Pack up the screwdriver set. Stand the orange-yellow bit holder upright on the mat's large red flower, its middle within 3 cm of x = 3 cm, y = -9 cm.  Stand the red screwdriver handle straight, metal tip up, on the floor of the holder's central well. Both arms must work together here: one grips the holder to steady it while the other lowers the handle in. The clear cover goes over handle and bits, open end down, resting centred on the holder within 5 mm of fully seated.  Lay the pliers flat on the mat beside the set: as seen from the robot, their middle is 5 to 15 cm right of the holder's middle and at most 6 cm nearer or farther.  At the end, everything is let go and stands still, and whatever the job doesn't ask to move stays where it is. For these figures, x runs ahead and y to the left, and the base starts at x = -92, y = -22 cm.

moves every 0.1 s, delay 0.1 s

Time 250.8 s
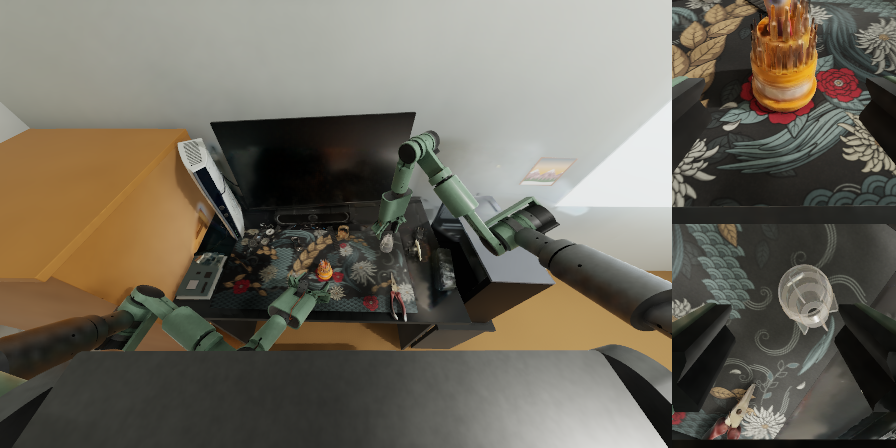C549 R547660374499600500590501544059e598607327 L481670336538551578590500456073e378627303 E500549

R510519504
R504523501
R501526499
R500527499
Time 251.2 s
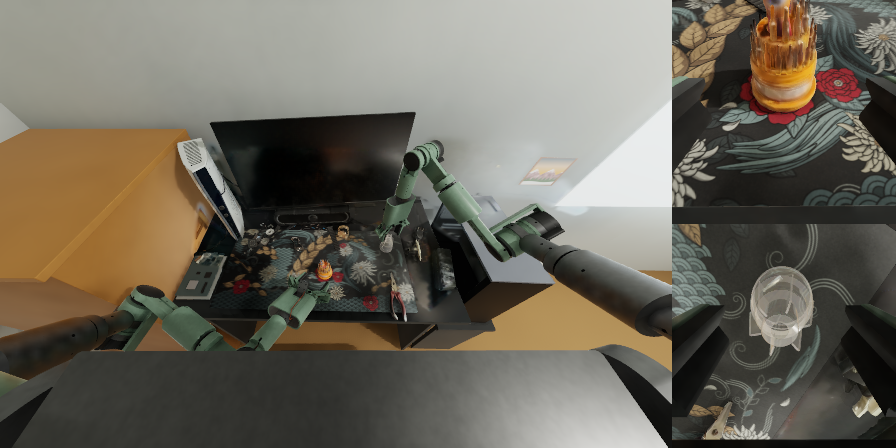C549 R549669375499600500590501543060e600610324 L481670336538551578590500456073e378627303 E500549

R500527499
R500520500e496509491
R500515499e495508492
R500508499500500500475
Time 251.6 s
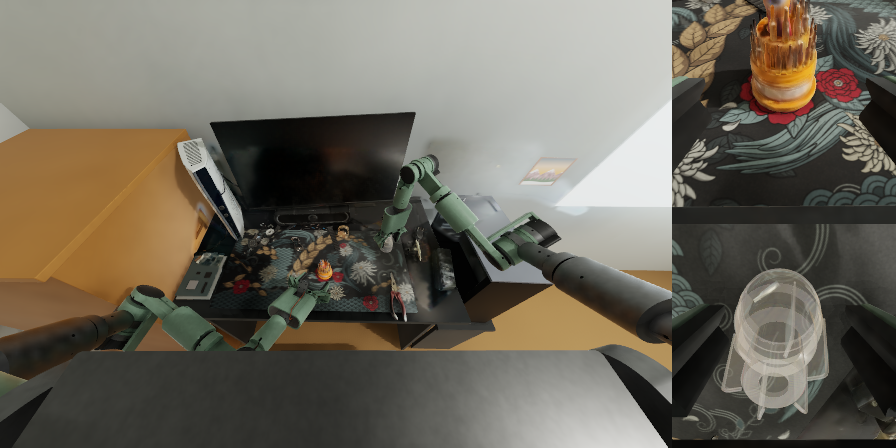C549 R549678375499600500590501543060e600613321 L481670336538551578590500456073e378627303 E500549

R500502500500500500475
R500500500500500500481
R500500500500500500494
R500500500500500500494
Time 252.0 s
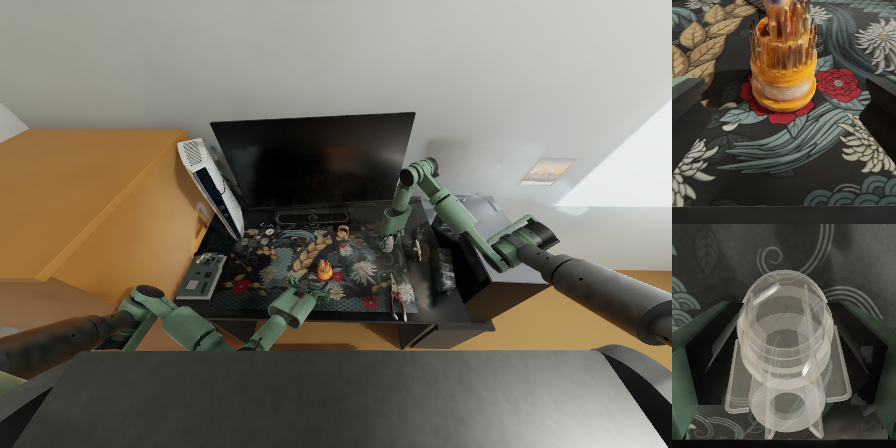C549 R549679375499600500590501543042e599614320 L481670336538551578590500456073e378627303 E500549

R500499500500500500493
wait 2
R500500500500500500504
hold
R499488499500500500490
R498477499
R490467496500502500504
R483458493500503500500
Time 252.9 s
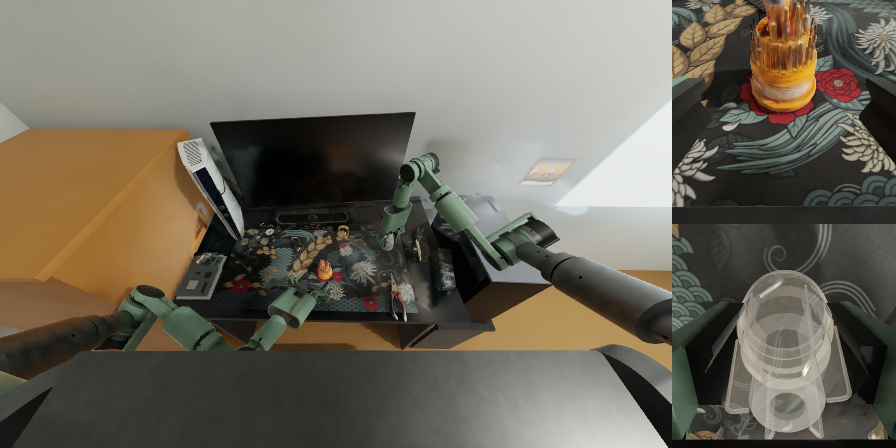C549 R548671374500600499591501542042e596612322 L481670336538551578590500456073e378627303 E500549

R464464485500508500500
R450475477500513500500
R443480474500513500500
R441481473500514500500e445496488
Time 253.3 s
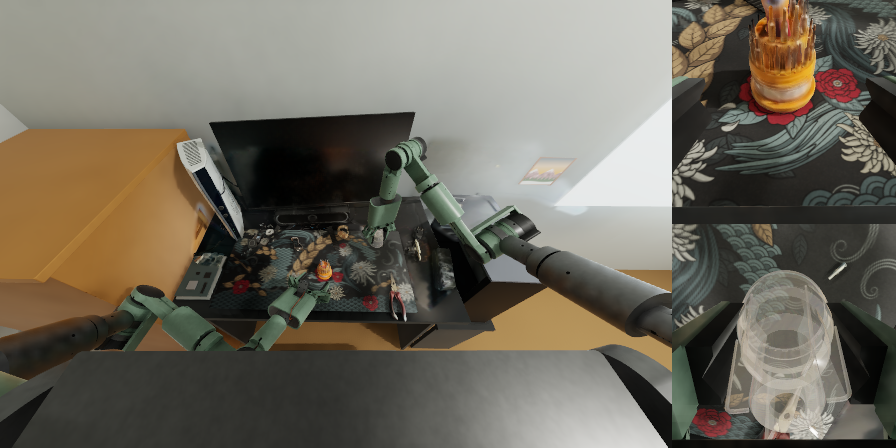C549 R529659366500600499597500526042e582608323 L481670336538551578590500456073e378627303 E500549

R442482473500514500500e445493486
R440482472500514500500
R444486475501511500500
R446489475500508500500
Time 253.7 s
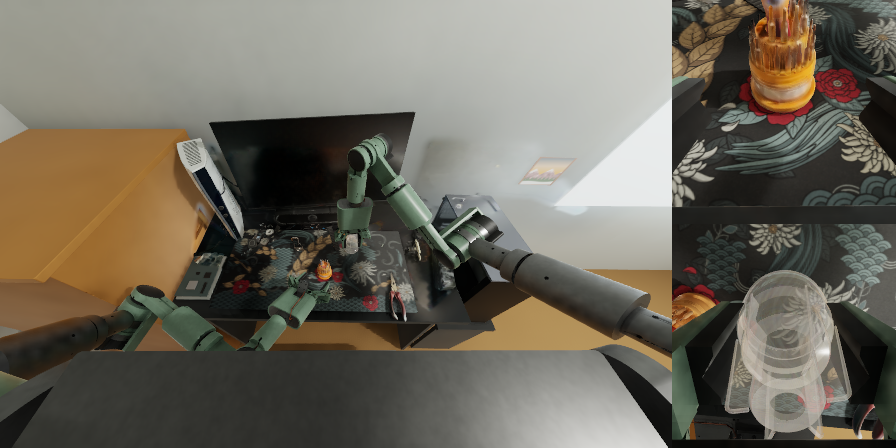C549 R504652355500600499600500505042e561605318 L481670336538551578590500456073e378627303 E500549

R455495478500504500500
R464499483
R474500488
R481499492
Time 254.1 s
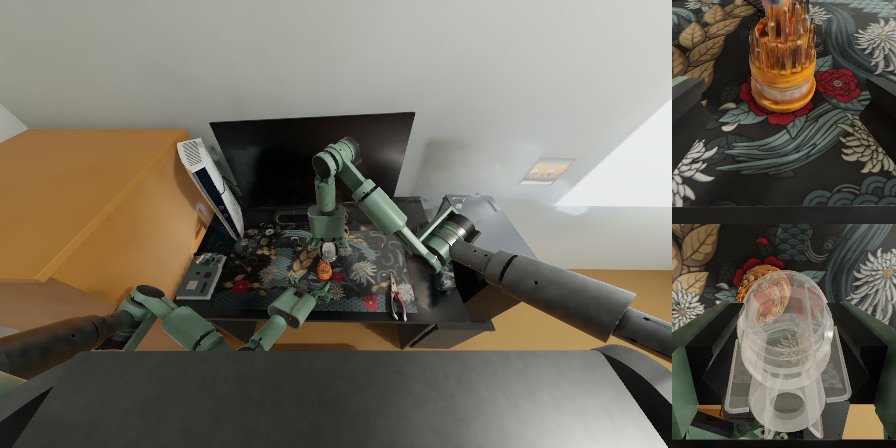C549 R488651348500600499600500502042e549601314 L481670336538551578590500456073e378627303 E500549

R490500496500500501490
R498500499500500501504
hold
hold
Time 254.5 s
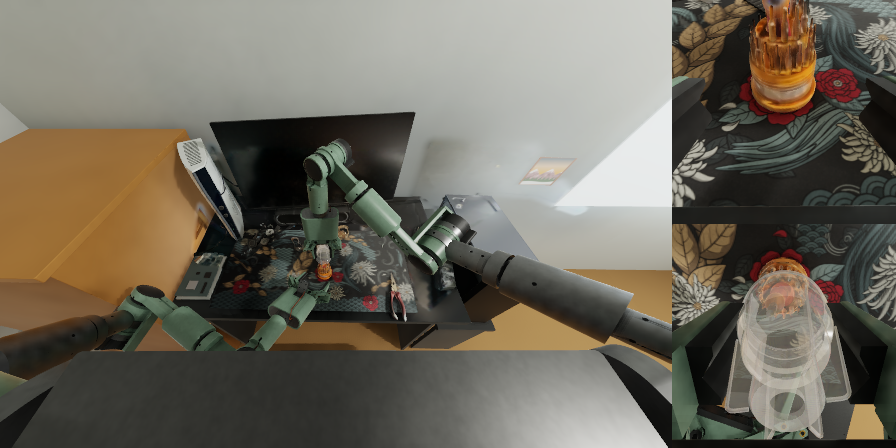C549 R486651347499600499600501502042e546600313 L481670336538551578590500456073e378627303 E500549

hold
R499505500
R497511500
R498517499500500499490
R500520499
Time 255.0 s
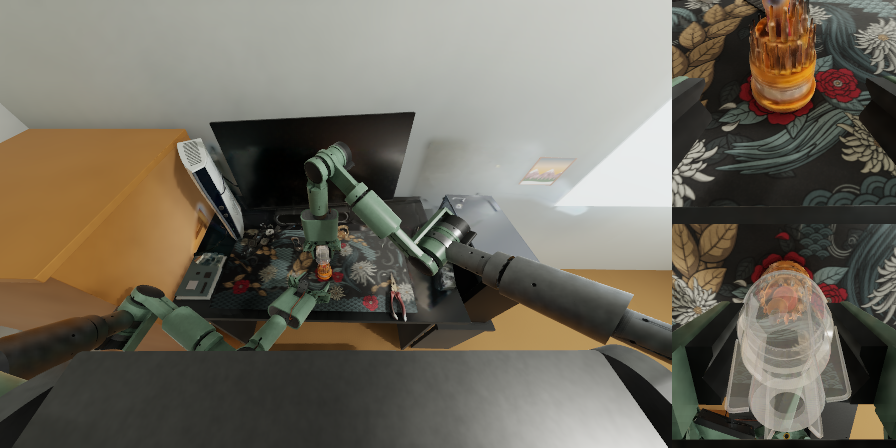C549 R485655347499600500600501501042e547601312 L481670336538551578590500456073e378627303 E500549

R500519499500500500504
R500517500
R501512500e506502503
R501509500e506501504
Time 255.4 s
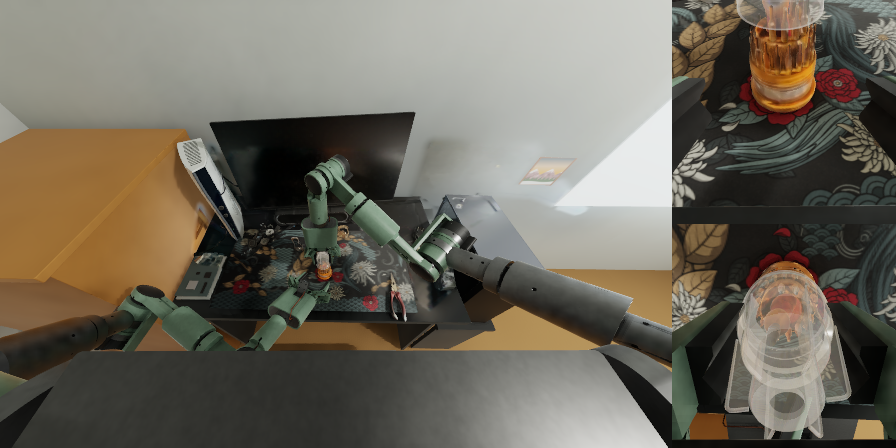C549 R485662346499600499600501502042e548604311 L481670336538551578590500456073e378627303 E500549

R501509500
R500508500
R500508500
R500508500
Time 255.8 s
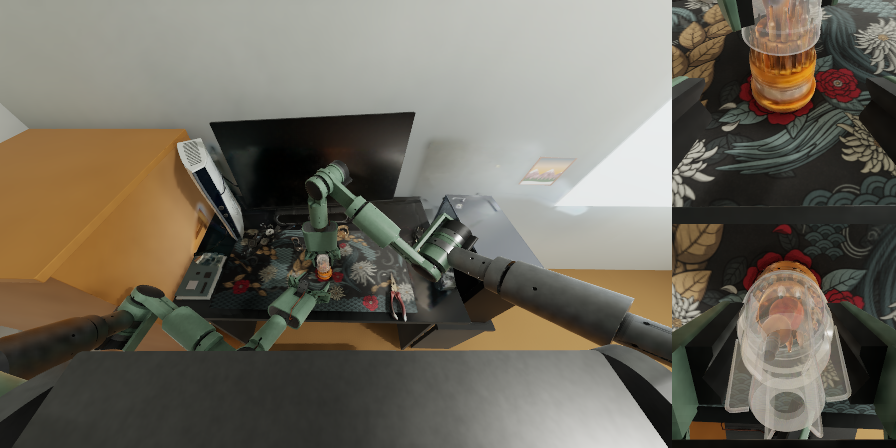C549 R485665347499600500600501501042e549605311 L481670336538551578590500456073e378627303 E500549

R500508500
R500508500
R500505500
hold
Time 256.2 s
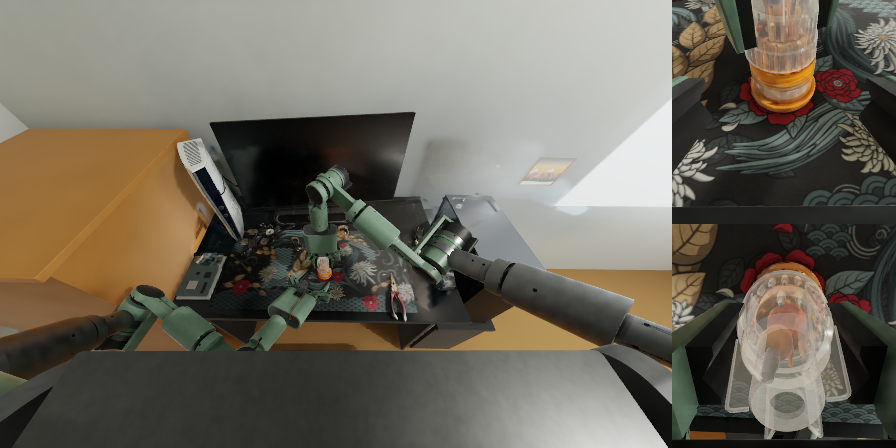C549 R485669347499600499600501501042e549605310 L481670336538551578590500456073e378627303 E500549

hold
hold
R500499500500500500519
R500499500500500500519
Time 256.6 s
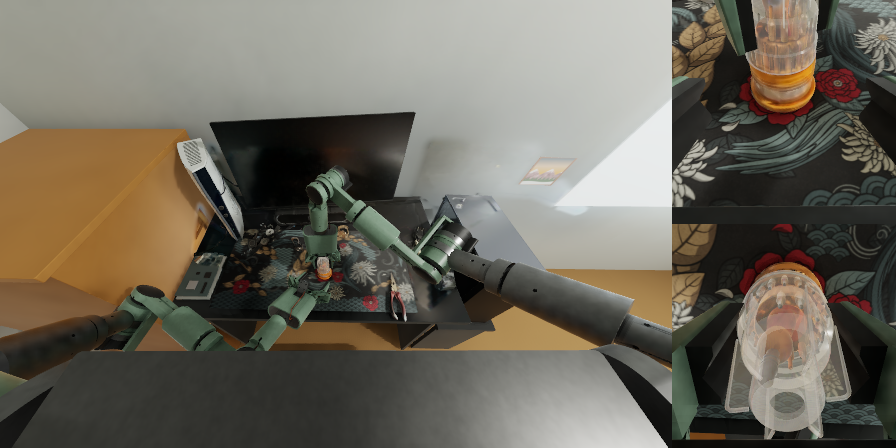C549 R485669347499600499600501501044e549605310 L481670336538551578590500456073e378627303 E500549

R500499500500500500515
hold
hold
hold
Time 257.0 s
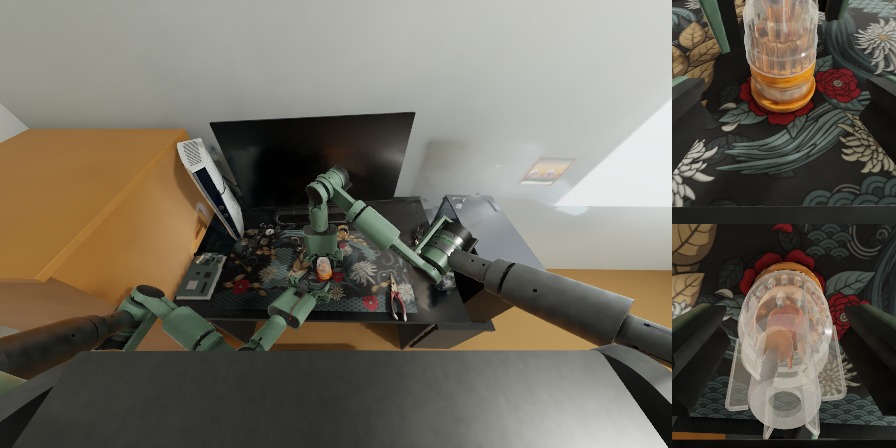C549 R485669347499600499600501501059e549605311 L481670336538551578590500456073e378627303 E500549

hold
R500490500
R500480500
R501463500
R502452499
R516461494
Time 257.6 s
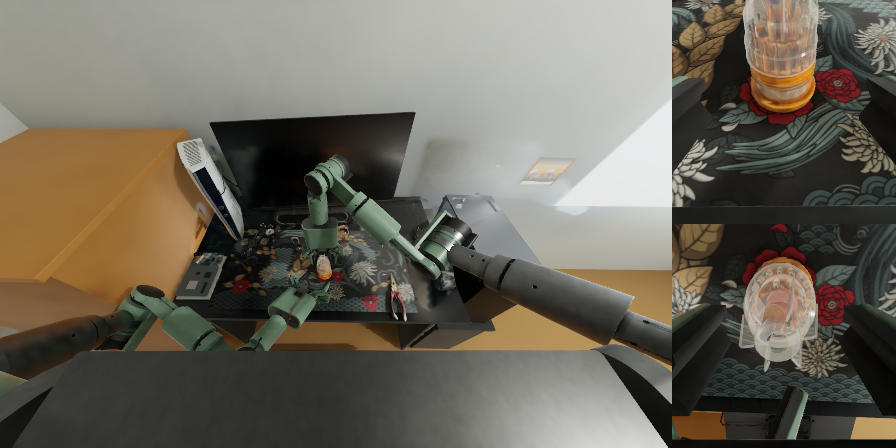C549 R486655347500600499600500502059e550604312 L481670336538551578590500456073e378627303 E500549

R531475488
R546494483500501500506
R555506479500501500506
R559511477499501500509e548532495
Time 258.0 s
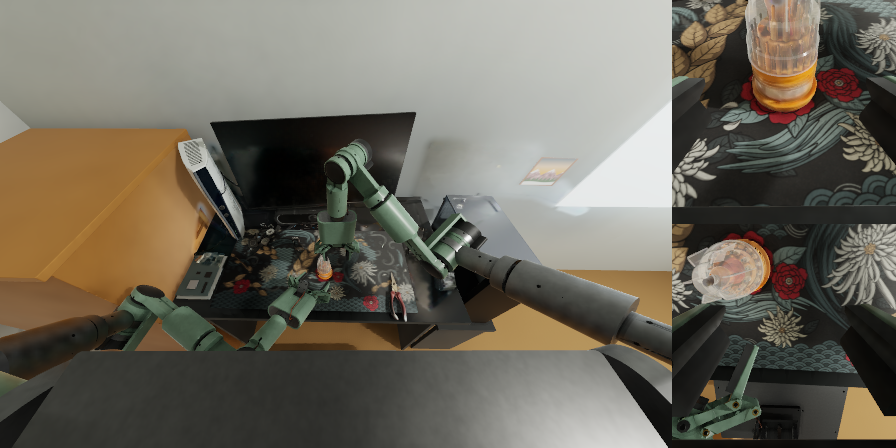C549 R503650340499600500600501501062e560610313 L481670336538551578590500456073e378627303 E500549

R559510477499500500506e550528495
R558509479500500500508
R558510478500501500506
R555514479500501500507
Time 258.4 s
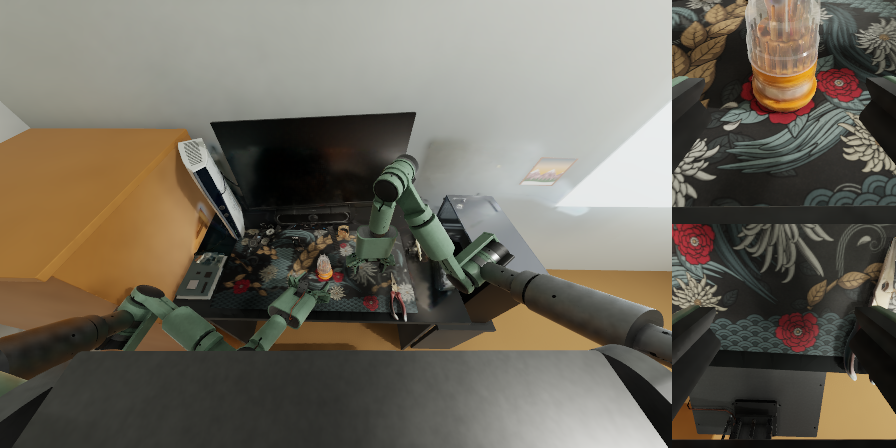C549 R528654330499600500600501501069e579621308 L481670336538551578590500456073e378627303 E500549

R550517480500500499505
R537518485e540513487
R527519489e536509488
R518516493
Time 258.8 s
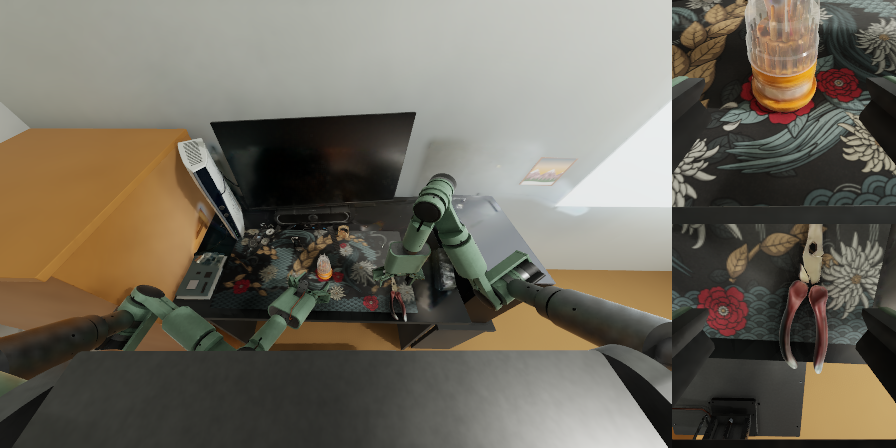C549 R544661323500600500600500501072e595628302 L481670336538551578590500456073e378627303 E500549

R513512495
R507505497
R503501499
hold
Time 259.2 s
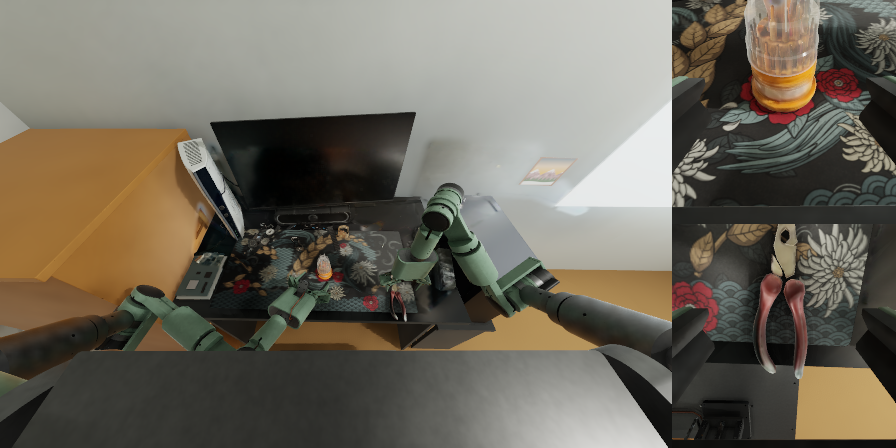C549 R547664322500600500600500500072e601630298 L481670336538551578590500456073e378627303 E500549

hold
R500509500499501501494
R500518500499501501494
R500523500500501500484
R500526500500501500488
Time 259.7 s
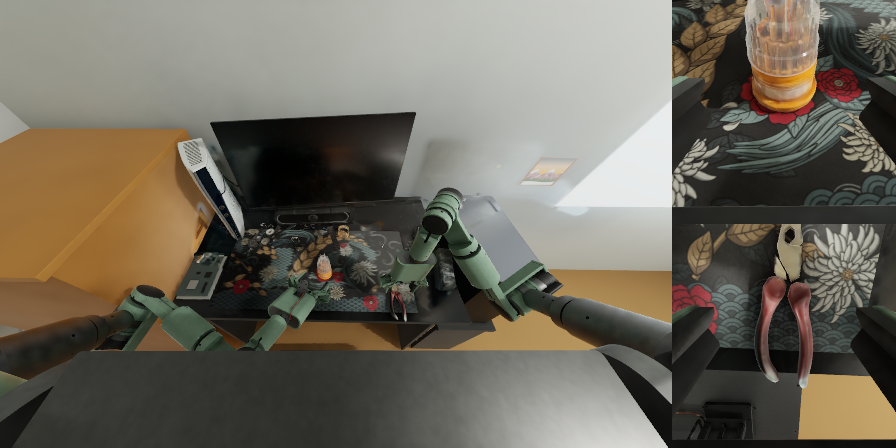C549 R547670322499600500600501499063e603632296 L481670336538551578590500456073e378627303 E500549

R501524500500501500493
R501522500
R501518499
R501515499
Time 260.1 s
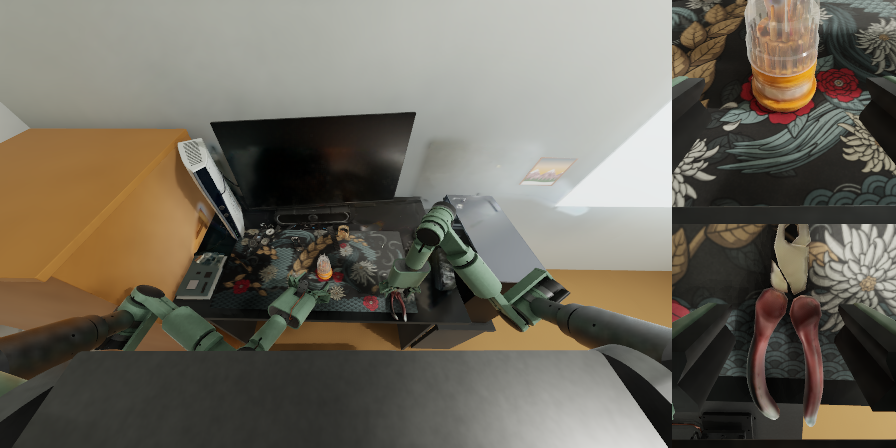C549 R547680322498600500600502498054e606634291 L481670336538551578590500456073e378627303 E500549

R500508500499500500474
R500501500500500500474
R500499500500500500481
R500500500500500500490
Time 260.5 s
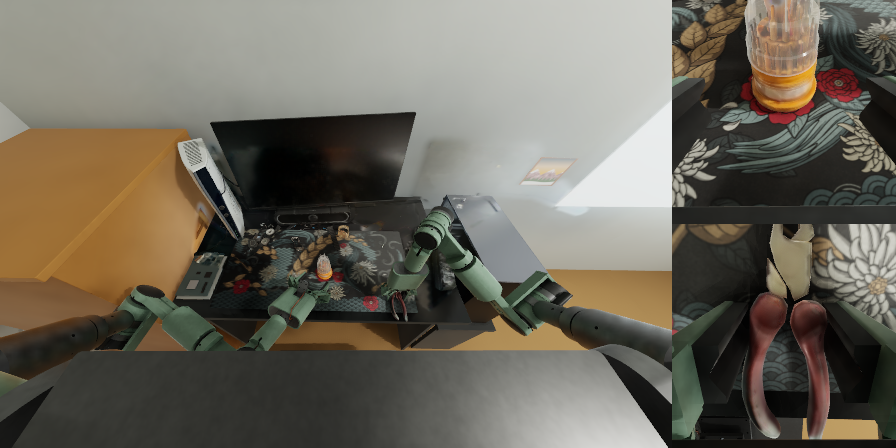C549 R547682322499600499600501498039e606634290 L481670336538551578590500456073e378627303 E500549

R500500500500500500490
R500499500500500500490
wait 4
R499489501
R498478502
R486473509
R475473515
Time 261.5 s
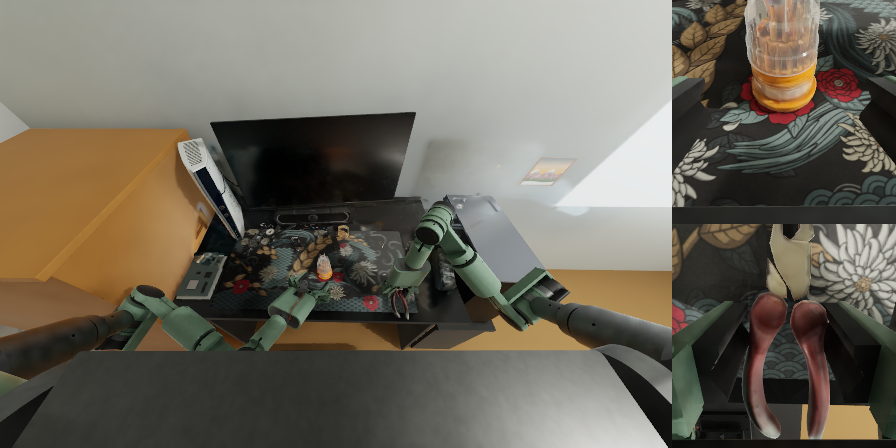C549 R546675323499600499600501499039e602632295 L481670336538551578590500456073e378627303 E500549

R459484526
R448495533502500500490
R443498536
R446500534
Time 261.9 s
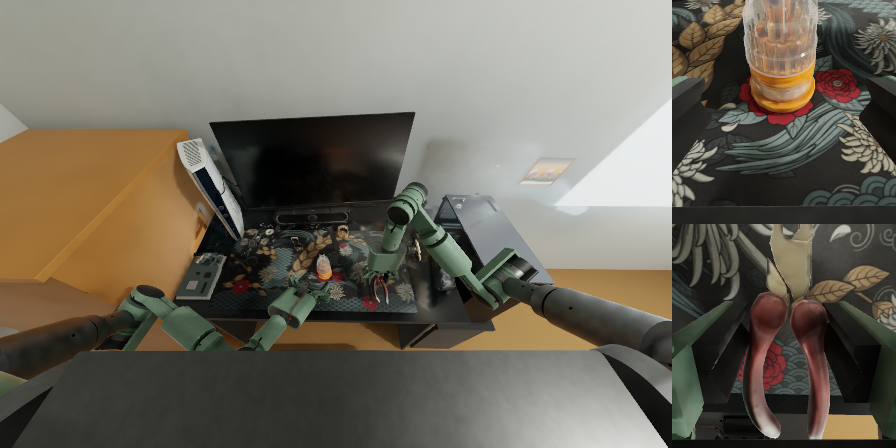C549 R523672338499600500600501498039e585625305 L481670336538551578590500456073e378627303 E500549

R457505527
R469512519501500499490
R483517510
R493519505
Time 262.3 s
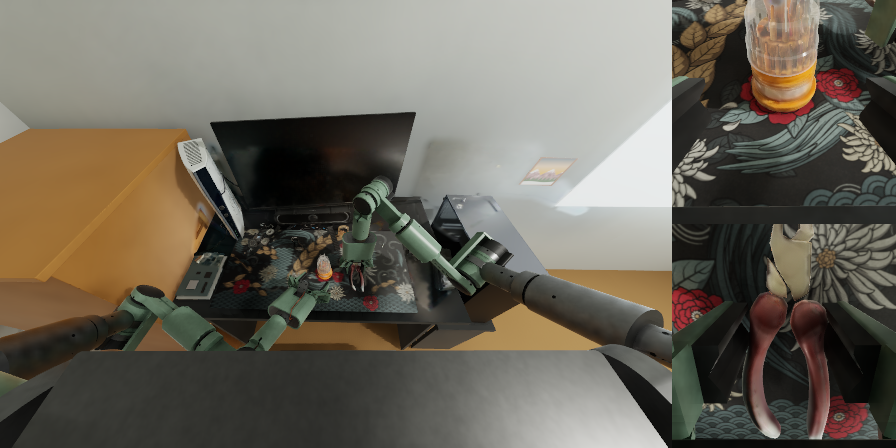C549 R512676346500600501600500498039e575620309 L481670336538551578590500456073e378627303 E500549

R498517501
R500513500
R500506500
Re504499503
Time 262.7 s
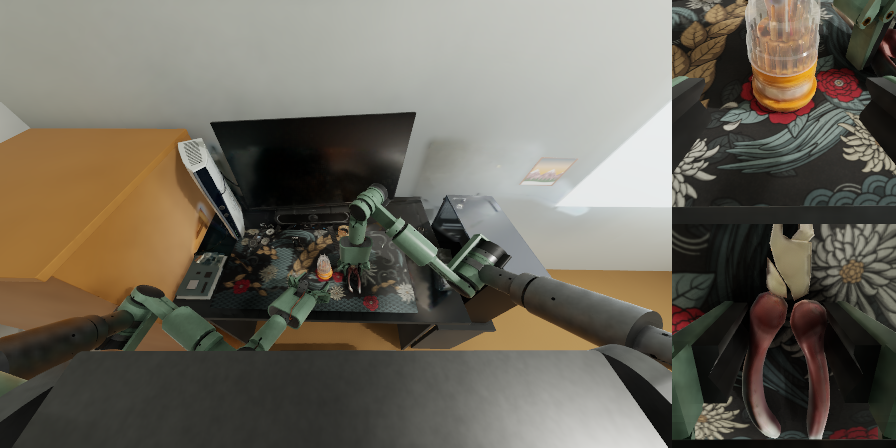C549 R512682346500600501600500498039e575621308 L481670336538551578590500456073e378627303 E500549

Re504499503
hold
hold
hold
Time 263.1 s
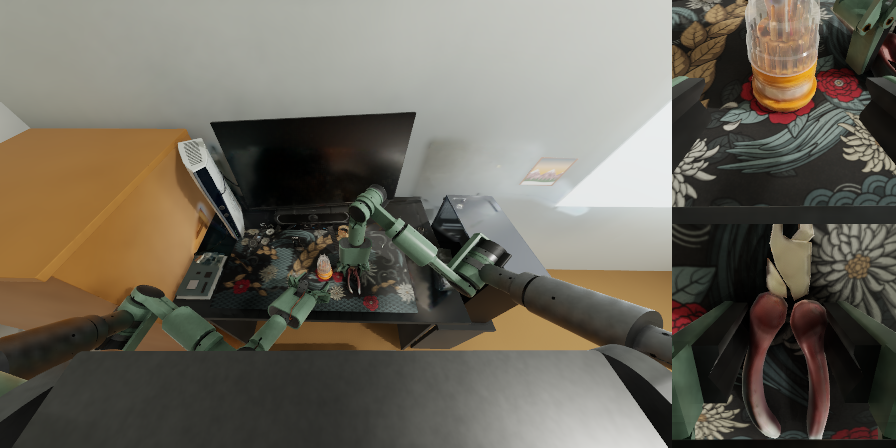C549 R511682345500600501600500499039e575621308 L481670336538551578590500456073e378627303 E500549

R500500500500500500514
R500500500500500500514
R500499500500500500512
hold
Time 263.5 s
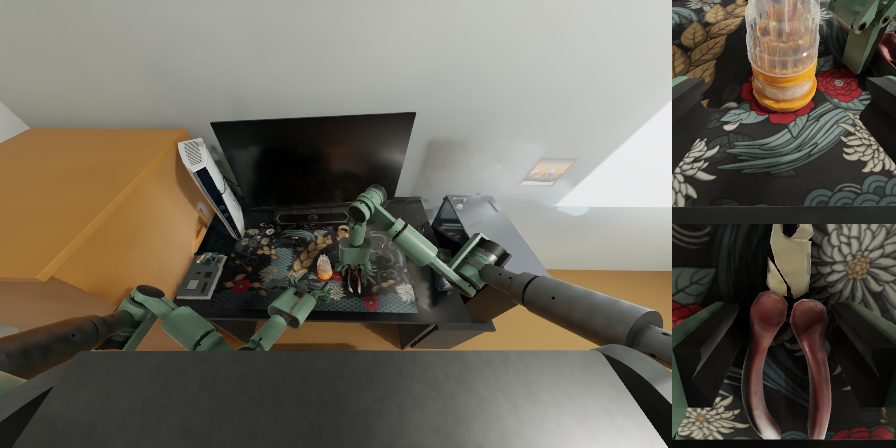C549 R511682345500600501600500499050e575621308 L481670336538551578590500456073e378627303 E500549

hold
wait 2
R501490500
R501480500
R505468499
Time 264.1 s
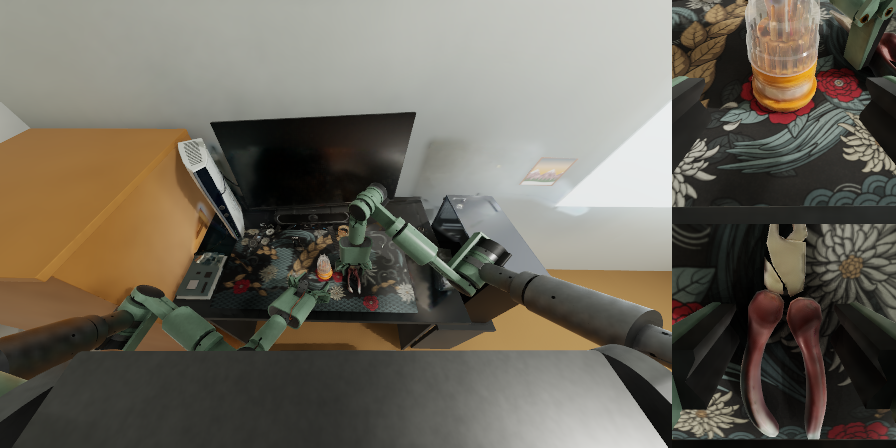C549 R512678345500600501600500498050e575620310 L481670336538551578590500456073e378627303 E500549

R509457498
R519455496500500501514
R526457493500499501514
R524466493501500500518
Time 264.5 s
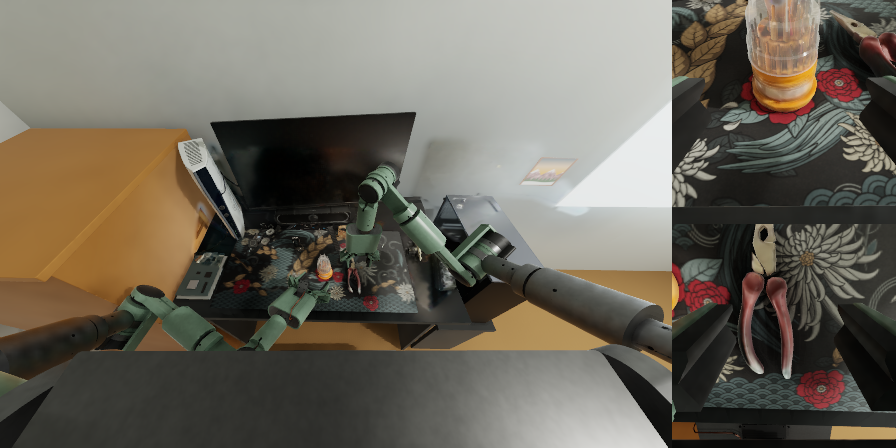C549 R519660343499600501600501499061e577617314 L481670336538551578590500456073e378627303 E500549

R521472494500500500511
R516480496500500500510
R511486498500500500506
R505494498
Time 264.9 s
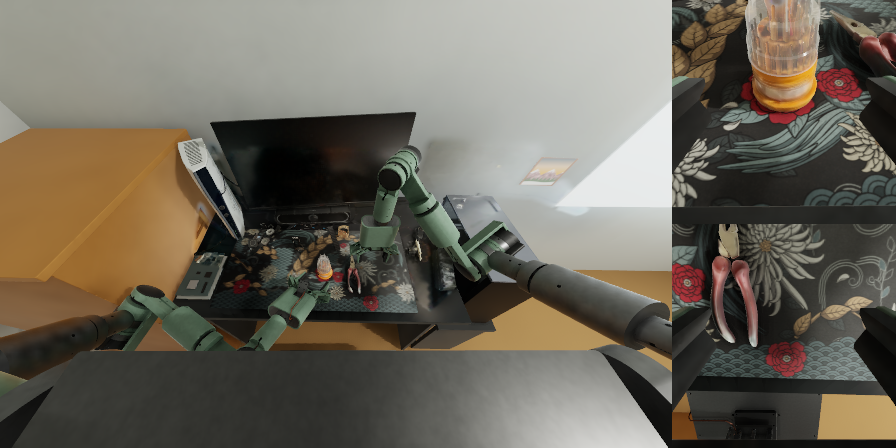C549 R526651341500600501600500499072e580616316 L481670336538551578590500456073e378627303 E500549

R501498500
hold
hold
hold
